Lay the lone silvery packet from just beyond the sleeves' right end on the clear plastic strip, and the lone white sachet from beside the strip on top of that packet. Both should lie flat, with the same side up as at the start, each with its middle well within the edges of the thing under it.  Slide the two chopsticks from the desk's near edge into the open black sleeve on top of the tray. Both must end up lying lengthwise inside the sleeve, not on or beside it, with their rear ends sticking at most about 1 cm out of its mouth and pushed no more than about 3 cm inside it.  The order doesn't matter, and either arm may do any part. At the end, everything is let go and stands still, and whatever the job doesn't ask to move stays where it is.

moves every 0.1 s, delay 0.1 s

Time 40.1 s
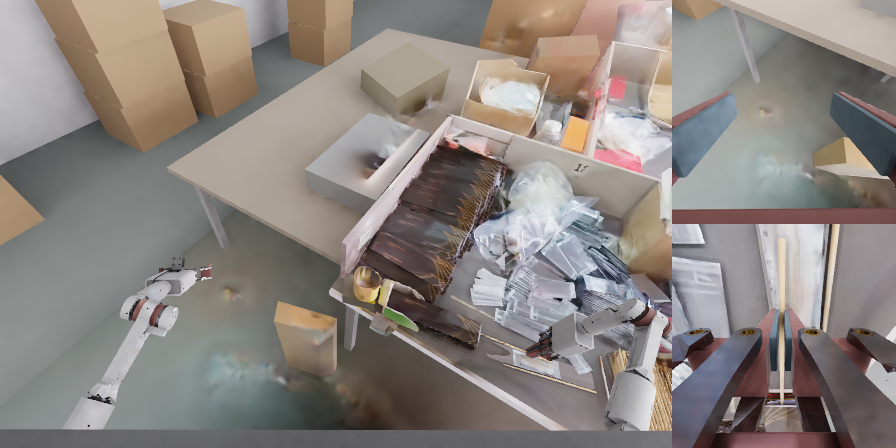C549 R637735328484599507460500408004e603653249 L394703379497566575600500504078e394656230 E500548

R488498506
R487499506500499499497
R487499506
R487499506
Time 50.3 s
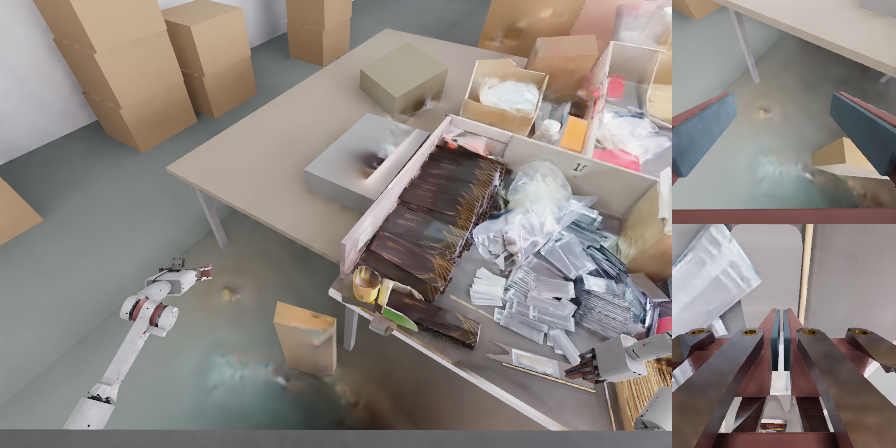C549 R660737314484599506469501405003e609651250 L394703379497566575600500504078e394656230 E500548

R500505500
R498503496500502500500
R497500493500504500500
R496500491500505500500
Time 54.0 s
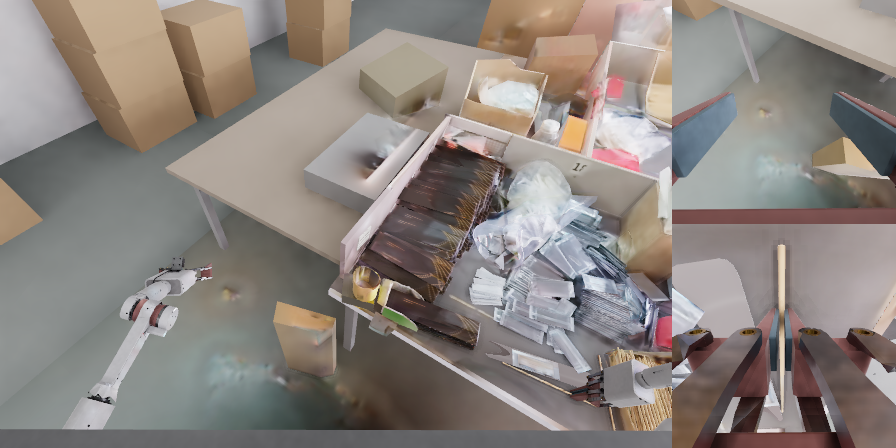C549 R660739301485599508454500411004e603654242 L394703379497566575600500504078e394656230 E500548

R500495500
R500490500
R500487500
R500487500
R500489500
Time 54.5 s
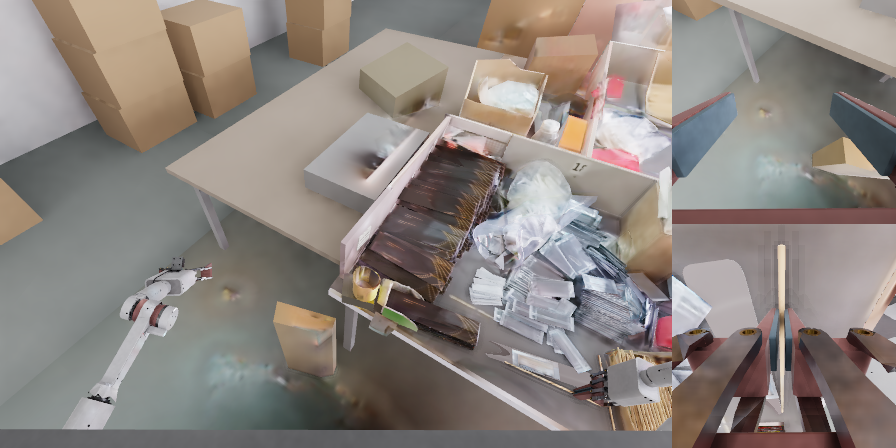C549 R660735301485599508454500411004e603654241 L394703379497566575600500504078e394656230 E500548

R500495500
hold
hold
hold
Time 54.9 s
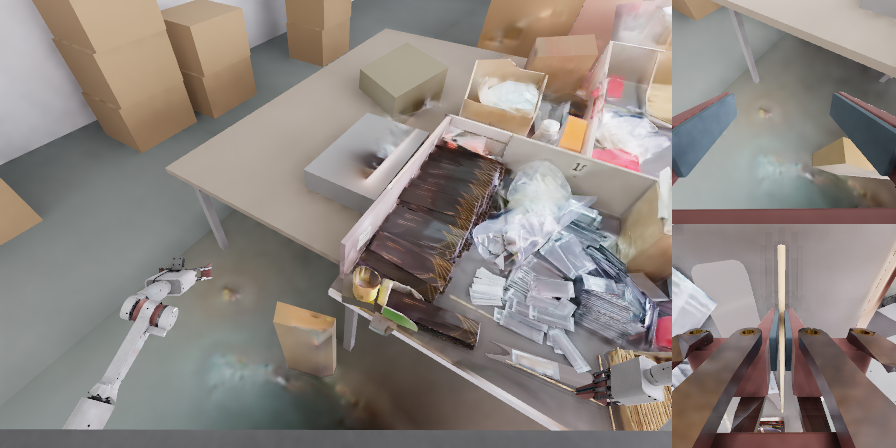C549 R660733301485599508455500411004e604654241 L394703379497566575600500504078e394656230 E500548

R496500513501499501497e506499500
R486502537502496501497e518498502
R478506545501494501497e526496502
R482507531499495501497e522496502
R494503510e511498502
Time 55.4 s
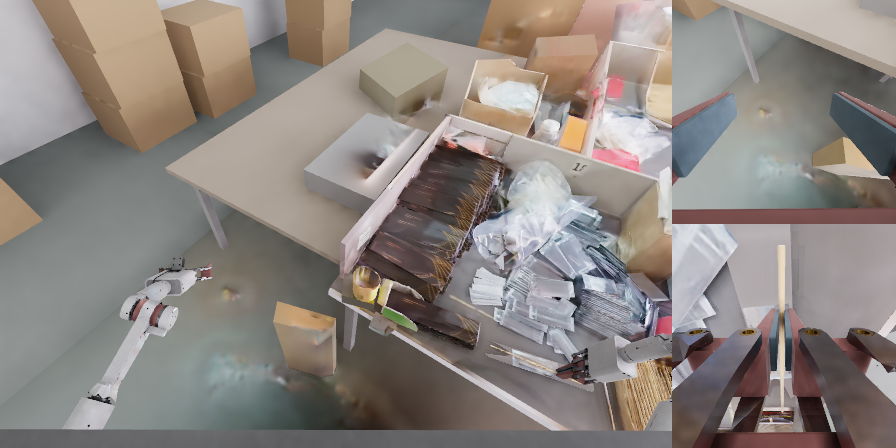C549 R652735315482598508459500409004e609653242 L394703379497566575600500504078e394656230 E500548

hold
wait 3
R499500501
R498499503
R497499504
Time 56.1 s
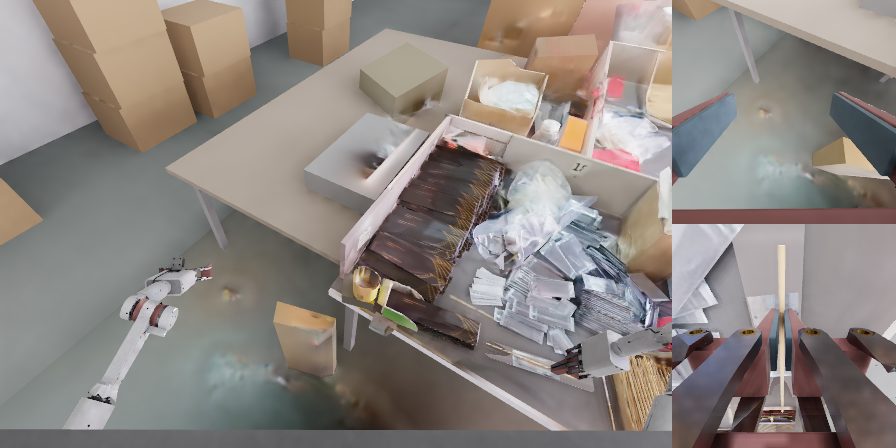C549 R651735317482598507460500408004e611653242 L394703379497566575600500504078e394656230 E500548

R497499504
R497499502
R497498503
R497499504
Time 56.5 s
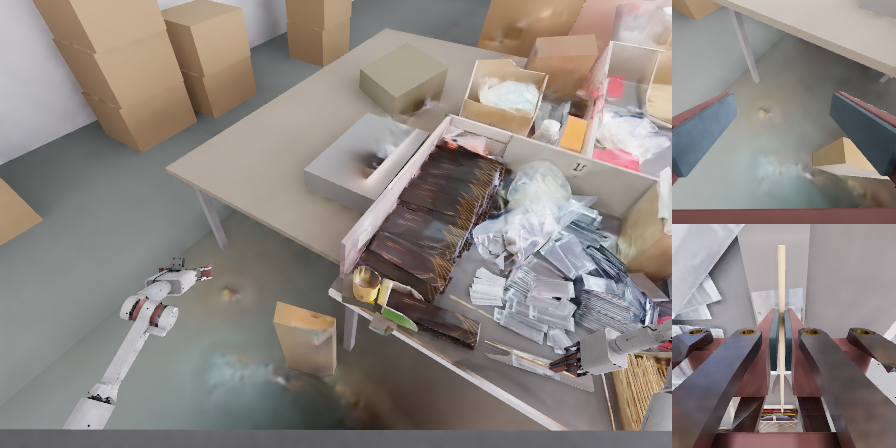C549 R651735318483598508460500408004e611653243 L394703379497566575600500504078e394656230 E500548

R497499504
R497499503
R498499502
hold
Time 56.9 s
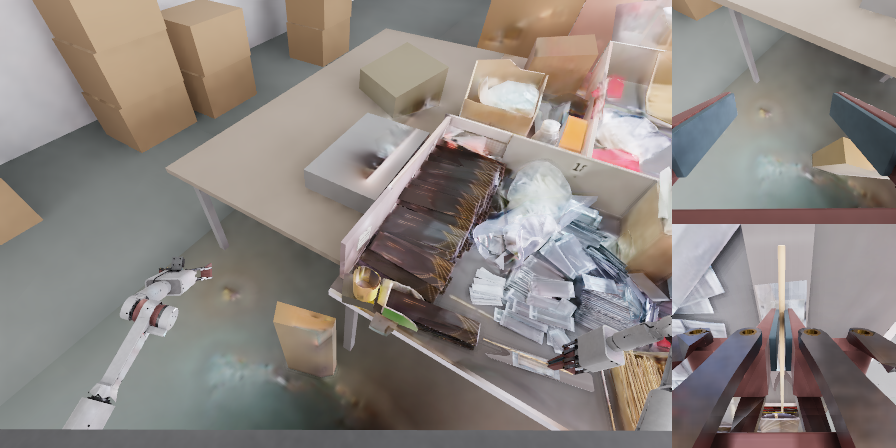C549 R650735319483598508460500408004e610653244 L394703379497566575600500504078e394656230 E500548

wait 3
R497500502
R495500502
R495500502
R496500502
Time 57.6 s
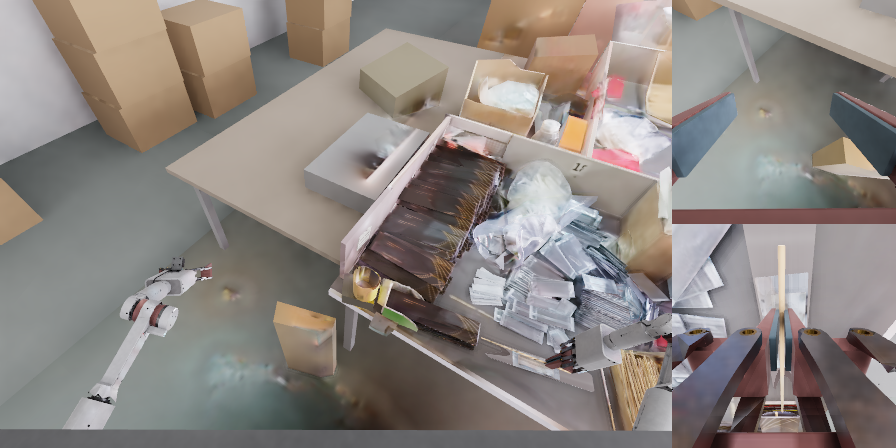C549 R648734320483598508460500408004e610653244 L394703379497566575600500504078e394656230 E500548

R496500501
R496500501
R496500502
R495500502
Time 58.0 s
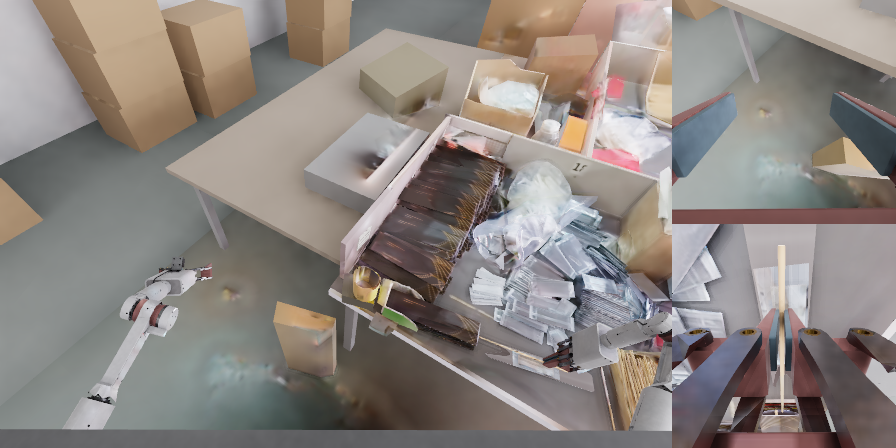C549 R647734321483598508460500408004e609653244 L394703379497566575600500504078e394656230 E500548

R496500502
R497500501
R496500501
R495500502
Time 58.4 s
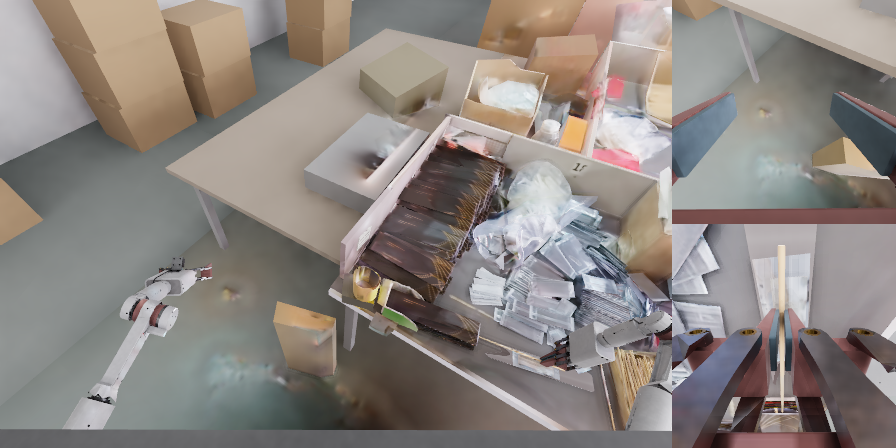C549 R645734321483598508460500408004e608653244 L394703379497566575600500504078e394656230 E500548

R496500502
R497500501
hold
hold
